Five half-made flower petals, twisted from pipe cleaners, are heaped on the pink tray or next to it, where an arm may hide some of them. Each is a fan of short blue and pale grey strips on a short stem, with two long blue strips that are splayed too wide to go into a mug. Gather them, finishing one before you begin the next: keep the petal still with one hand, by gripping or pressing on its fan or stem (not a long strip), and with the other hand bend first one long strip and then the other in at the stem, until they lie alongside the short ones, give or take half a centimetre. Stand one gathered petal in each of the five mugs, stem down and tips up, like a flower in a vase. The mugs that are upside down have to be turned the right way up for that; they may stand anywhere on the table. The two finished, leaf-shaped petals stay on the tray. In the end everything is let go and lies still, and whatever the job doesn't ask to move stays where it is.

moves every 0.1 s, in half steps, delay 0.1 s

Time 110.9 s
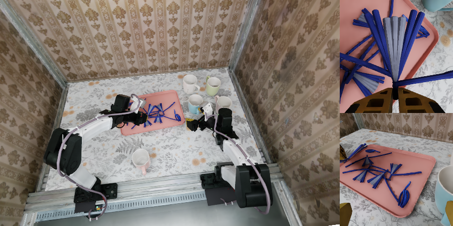C558 R524701378426526562566512574092 L465716381563567538574462444003

R414468464524444517500 L521390490567532458498
R418468464524444517500 L520388486569532458498
R418468462524446517500 L516386482569532458498
R420464462524446519500 L513384477571532458498
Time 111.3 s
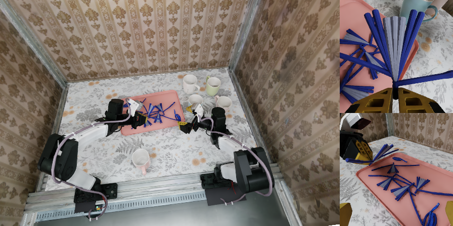C558 R510699374411516543544507589092 L466712378577550540561461431003

R420458464524446519500 L509384471571532458498
R421454467526446519500 L508384465573532460498
R421446471528446519500 L507384457573532462498
R423450469528446519500 L504384450573530462498
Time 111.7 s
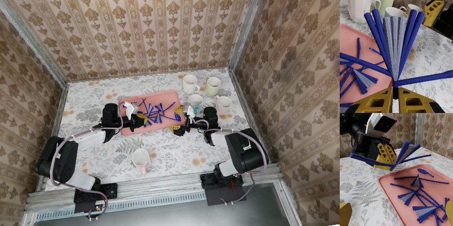C558 R498698369402506520520501598092 L467706374588530537546466418003

R427458471522454517500 L500388450571528464498
R435466472516462514500 L498394451566526465498
R446472478511470509500 L497402455560522471498
R455480487507478507500 L497418459551518476498
